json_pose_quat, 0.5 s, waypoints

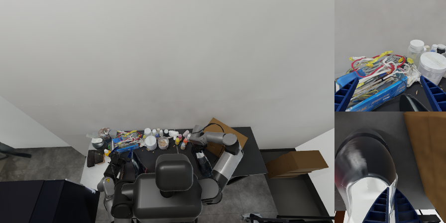R 328 -309 97, -9 -31 -95, 44 -87 24, 7. L 340 311 195, 92 -28 -26, -29 -96 0, 102. Camera -86 12 1352, 55 -3 -84, -4 -100 1
{"right": {"position": [0.328, -0.309, 0.097], "rotation": [0.144, 0.963, 0.216, -0.077], "gripper": 0.007}, "left": {"position": [0.340, 0.311, 0.195], "rotation": [0.089, 0.786, -0.118, 0.600], "gripper": 0.102}}

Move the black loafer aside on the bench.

{"right": {"position": [0.330, -0.311, 0.077], "rotation": [0.144, 0.963, 0.214, -0.078], "gripper": 0.000}}
